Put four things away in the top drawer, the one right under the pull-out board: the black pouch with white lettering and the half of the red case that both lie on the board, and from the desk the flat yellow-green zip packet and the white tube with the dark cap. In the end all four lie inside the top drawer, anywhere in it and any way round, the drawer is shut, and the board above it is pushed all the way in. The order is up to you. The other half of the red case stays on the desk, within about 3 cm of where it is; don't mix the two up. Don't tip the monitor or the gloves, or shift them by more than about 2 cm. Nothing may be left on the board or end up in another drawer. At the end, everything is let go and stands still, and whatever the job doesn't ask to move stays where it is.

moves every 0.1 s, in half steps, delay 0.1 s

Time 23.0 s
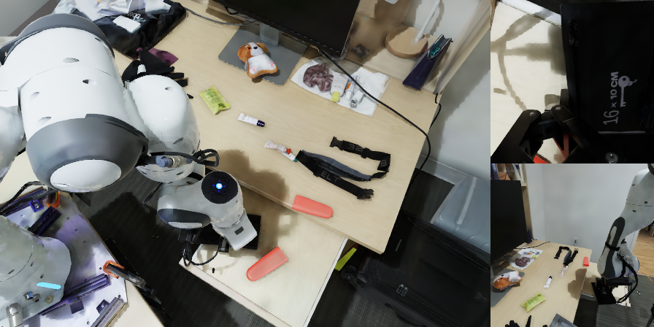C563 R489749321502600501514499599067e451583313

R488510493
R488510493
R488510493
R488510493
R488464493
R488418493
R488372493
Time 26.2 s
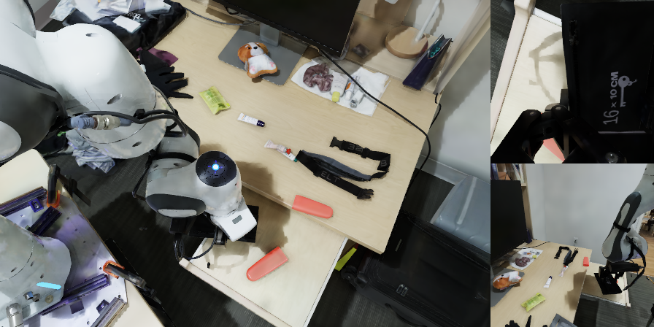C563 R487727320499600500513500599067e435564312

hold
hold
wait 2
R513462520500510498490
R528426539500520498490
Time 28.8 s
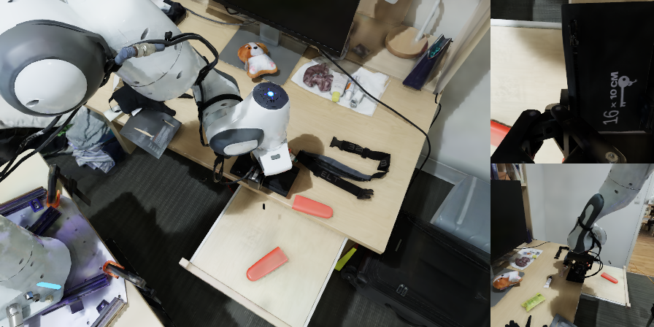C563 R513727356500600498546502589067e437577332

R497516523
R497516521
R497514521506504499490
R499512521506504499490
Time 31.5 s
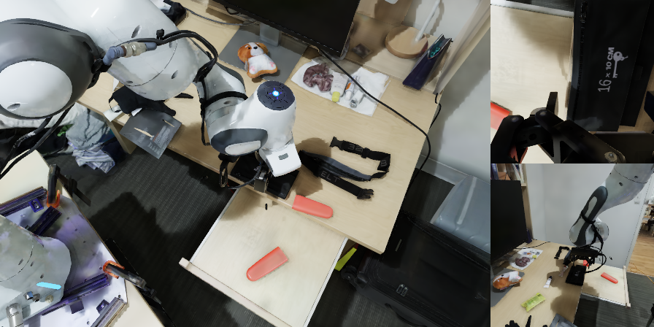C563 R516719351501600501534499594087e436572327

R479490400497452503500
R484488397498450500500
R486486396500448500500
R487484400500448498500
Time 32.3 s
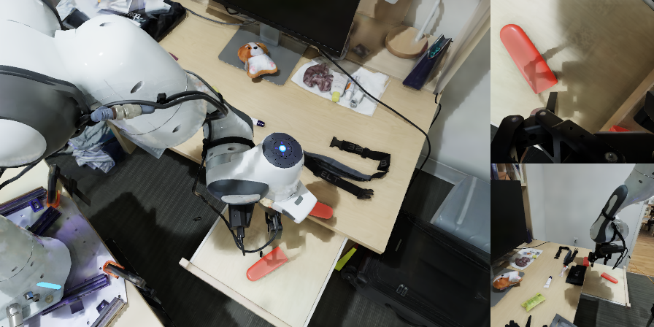C563 R516720321499600500484500599087e440568311

R487502409500448498500
R487514419500454498500
R487518435500462498500
R491524451500468498500
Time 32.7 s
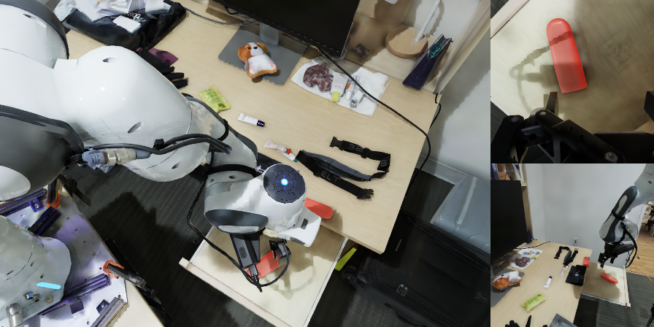C563 R515721307499600500462499593087e442568304

R491528463500474498500
R494530473499478496500
R496528476499482496500
R497524480499486496500
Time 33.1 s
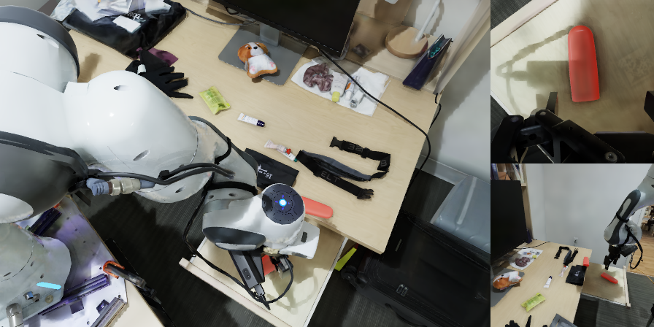C563 R515725302499600501452499588087e444570300

R498518482500488498500
R498514484500488498500
R501514485500488498500
R503514485499490496500
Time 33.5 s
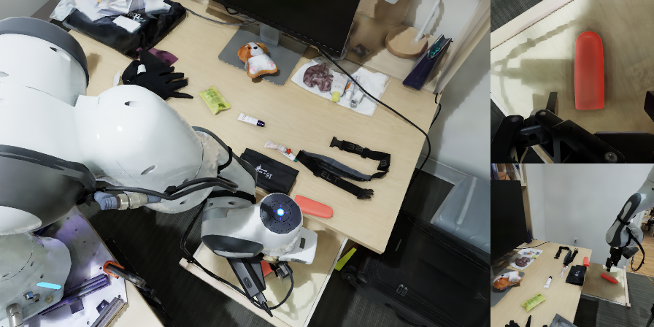C563 R514728300499600501448499585087e446571299

R503512487499490496500
R504510491500494498500
R503506495
R506502499
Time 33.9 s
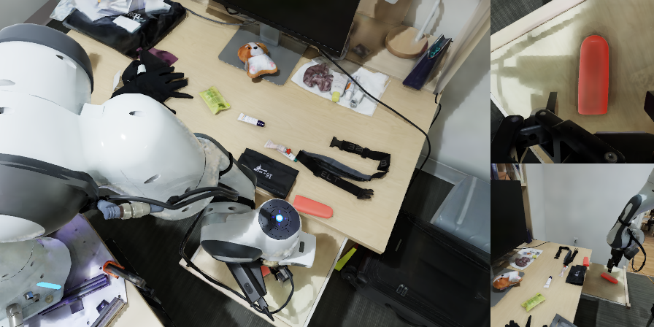C563 R514729298499600501446499584087e447572297

R506500499
R504500499
hold
hold
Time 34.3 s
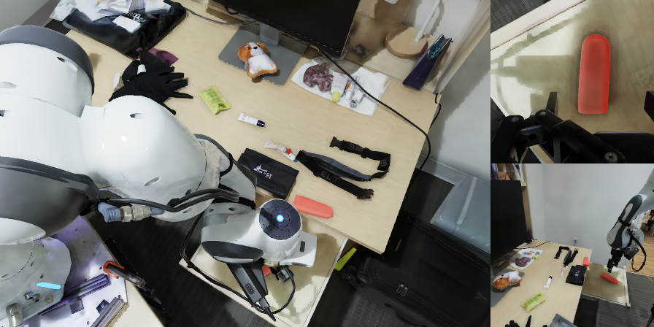C563 R514729298499600501444499583087e447572297

hold
hold
hold
hold
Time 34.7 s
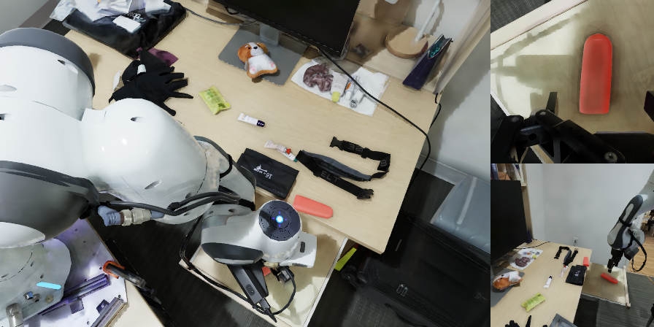C563 R514729298500600501444499583087e447572296

hold
hold
hold
R500530502498500500478
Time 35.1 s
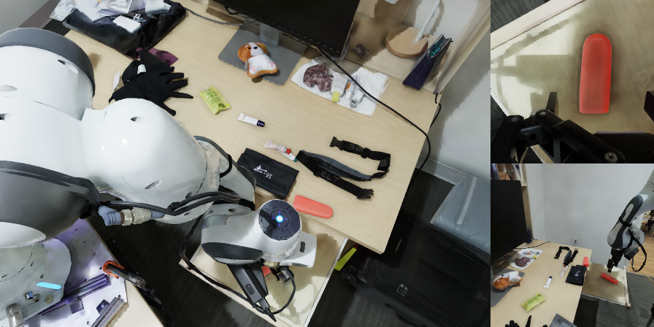C563 R514729298500600501445499583087e448573296

R503560503498498499478
R503560503498498499482
R505578505500498500491
R510586508
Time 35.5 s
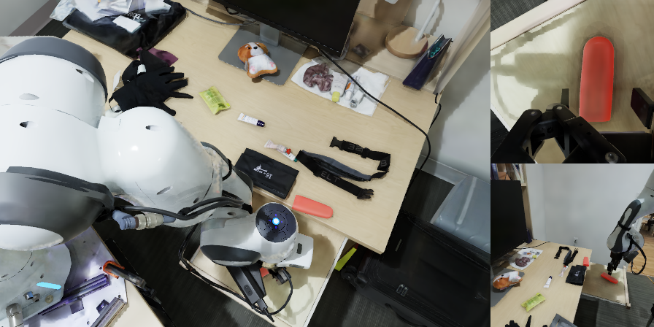C563 R513738299500600500444500583065e451579297

R514570505
R513556503
R513540501
R513524501
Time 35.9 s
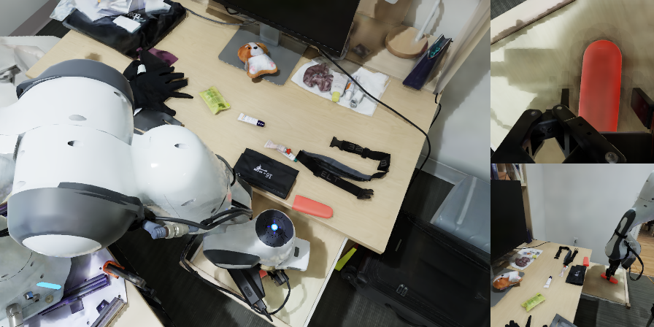C563 R514746299500600500444500583065e455584297

R512516499
R510508500
R508504500
R506502499500500498460
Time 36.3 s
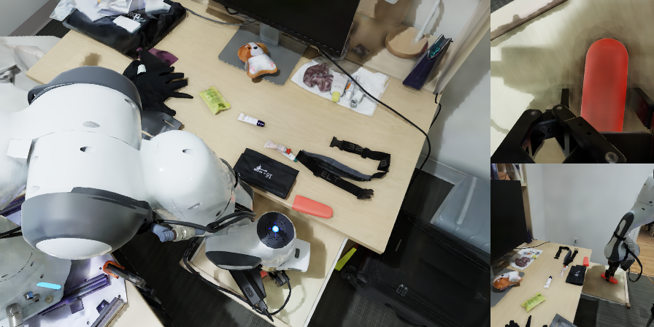C563 R514748299500600500444500583065e456587297

R504502499500500500460
R504502499498500500460
R502502500498500500460
R502500500498500500460
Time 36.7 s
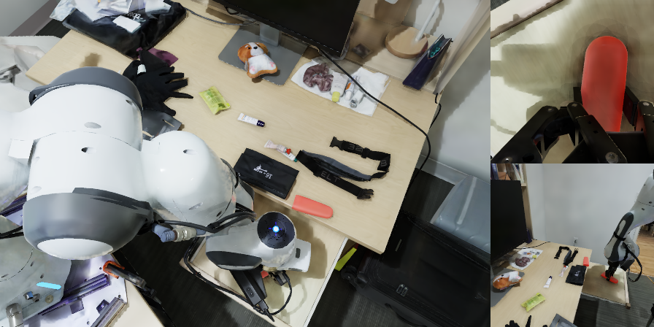C563 R515748299501600500444500583041e457587297

R498500499498500500460
R498500499498500500460
R498500499498500500460
hold
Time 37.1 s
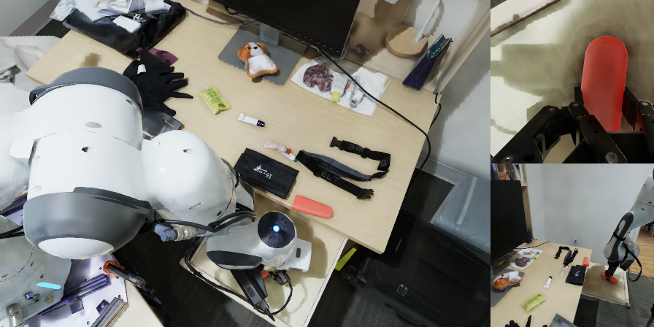C563 R515748299501600500444500583041e457587298

hold
hold
hold
R498454499
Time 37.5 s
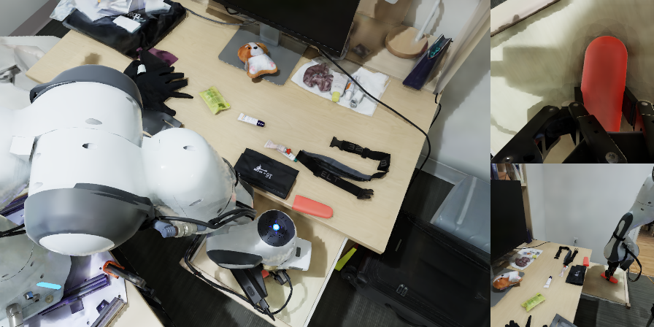C563 R515748299501600499444501583041e455585298

R498408499
R496364499
R490330500
R480360501
R471404501
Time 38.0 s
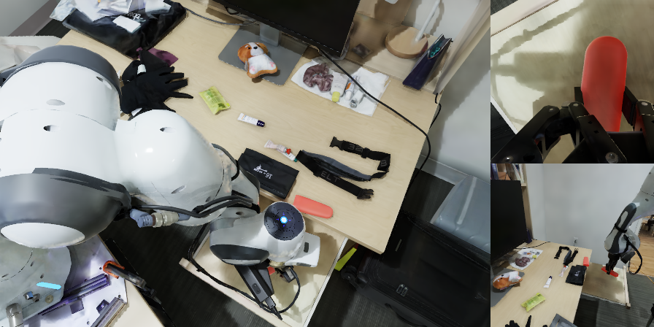C563 R519730299502600500444501583041e450576298

R467450499
R469480499
R475490498
R485490497
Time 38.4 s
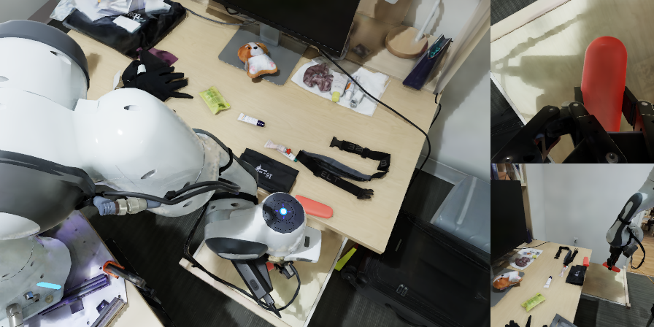C563 R516727299500600500444501583041e446571298

R494486499
R500486500
R502490500
R502496500
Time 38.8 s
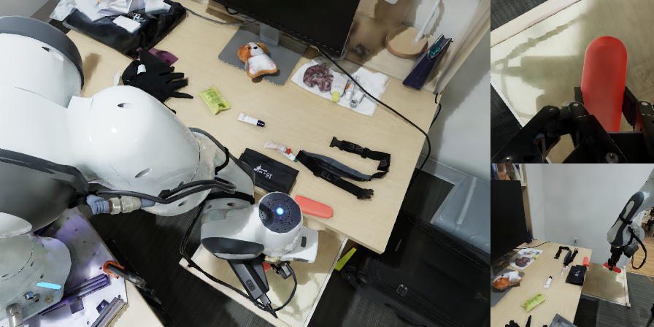C563 R515725299501600500444501583041e445570298

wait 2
R500504500
R502504500
R502504500
R502504500
R502504500
R502504500
R502504500
R484490518500514500490
R466474539500526500490
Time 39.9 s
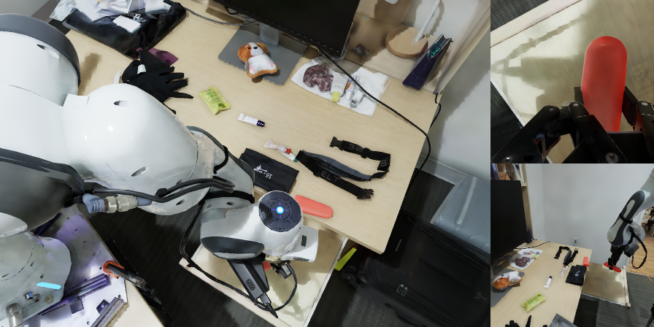C563 R515725299500600499445501584041e443569298

R459468544502528500490
R450454557502532500490
R445446562501538498490
R447448553501534498490
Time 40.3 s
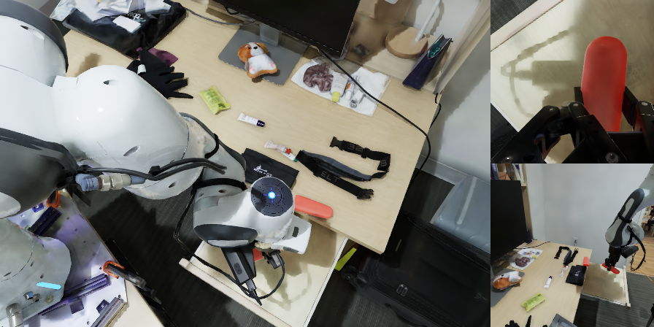C563 R509722307500600499459501591041e440566302

R445454562501536498490
R444460567502536500490
R448466566502536500490
R449476573502534500490
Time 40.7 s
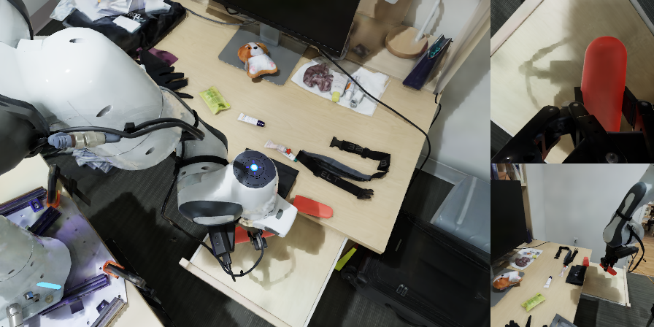C563 R502717317500600499474501597041e434562307

R450482577502534500490
R456488576504532499490
R457490578504532499490
R459492579503534497490
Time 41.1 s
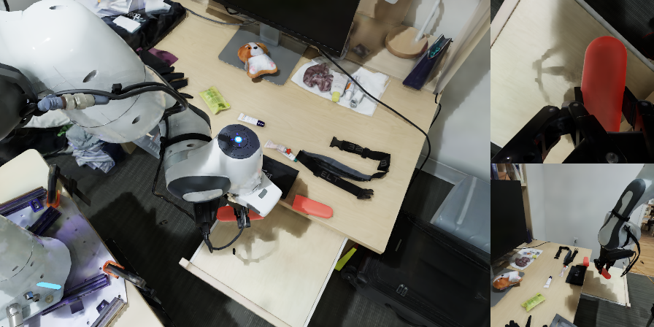C563 R496716329499600499489501599041e429560313

R462492575501532498490
R463492578501532498490
R462492583501532498490
R465494578503532497490
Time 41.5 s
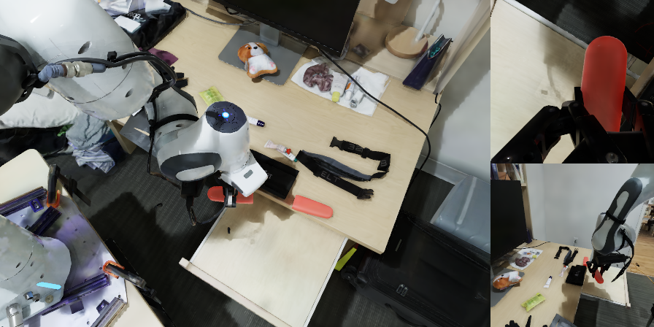C563 R490716341499600499505502600041e426560318

R463494580503532497490
R463496580503532497490
R468496575501532498490
R470496581501532498490
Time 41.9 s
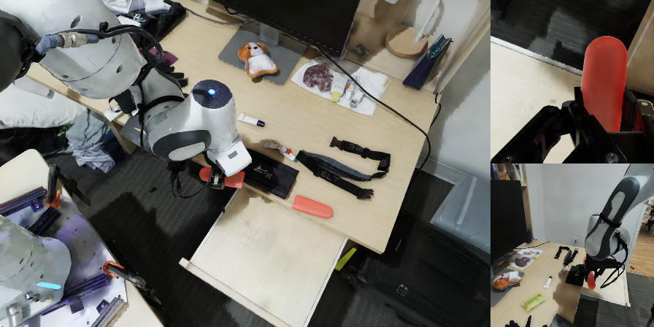C563 R483716353500600499519501598041e422560324

R471498585502532500490
R472500583502532500490
R472508584502532501490
R473514586502532501490
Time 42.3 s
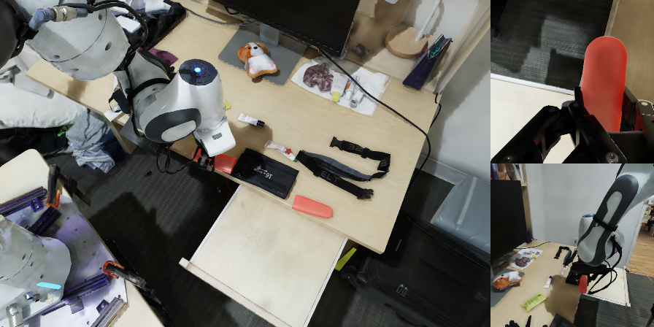C563 R478715366501600499534500594041e418560329

R475520580500530502490
R484548561500524500490
R494574543500518500490
R502586528500512500490
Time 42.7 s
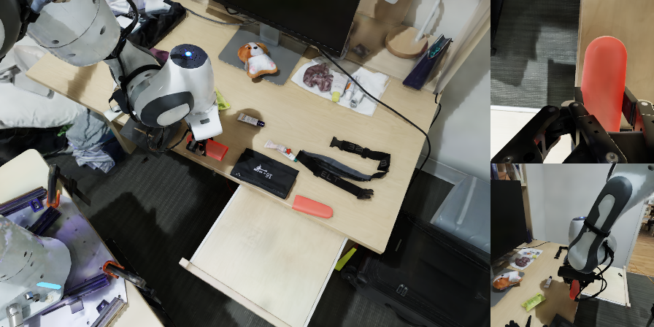C563 R473719375500600499545501590041e417563334

R508578519502508500490
R510564518502506500490
R510544518504504499490
R512528518504504499490
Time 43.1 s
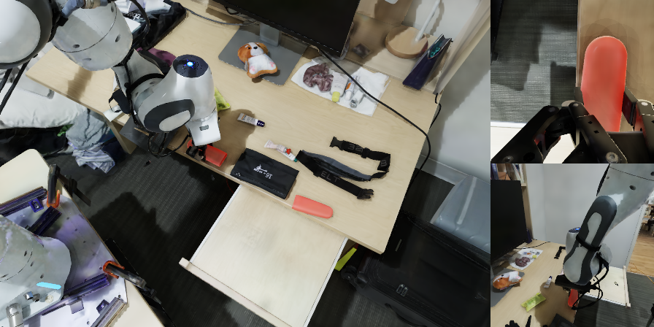C563 R473728375500600497546502589041e420569340

R510516516506504499521
R508510517506504499521
R508506515506504501521
R506506515506504501514
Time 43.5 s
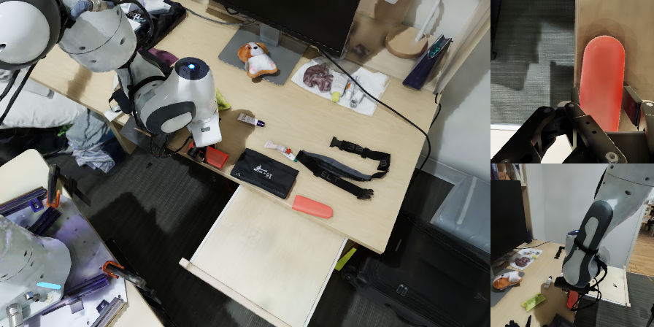C563 R473729376500600498547502588059e421571341

R505508513504504501505
R505508511
R504508507
R503506503
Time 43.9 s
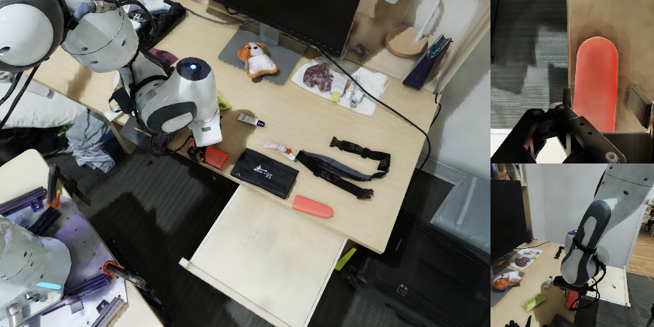C563 R474730377500600499549501587062e422571341

hold
hold
hold
hold
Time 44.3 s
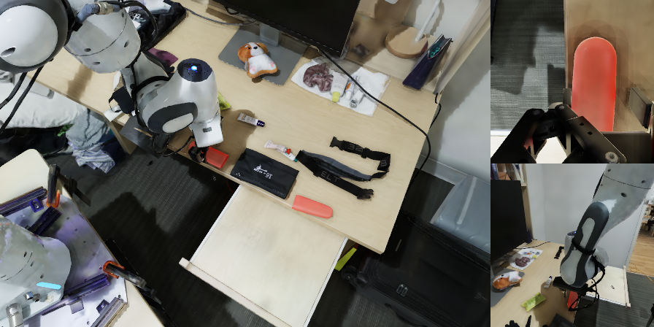C563 R474731377500600500548500588062e422571341

R500448498500500500471
R499400494500500500471
R501360469500500500475
R498336439498498500484
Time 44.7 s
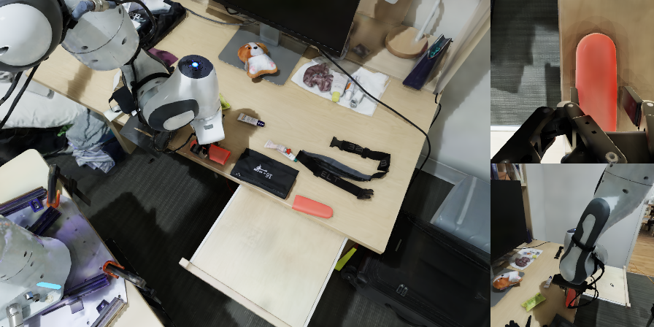C563 R477724379501600501548499588039e420568338

R485372438499500502494
R473416447
R467460463
R467486475495498503500
